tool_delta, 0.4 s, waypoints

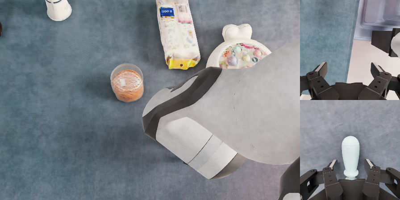R 97 859 293, -22 97 6, -31 -1 -95, 53. L -288 564 156, -1 100 -3, 16 -3 -99, 85. Camera 879, 0 90 43, 100 0 0

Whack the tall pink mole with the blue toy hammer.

R498500495500498501499
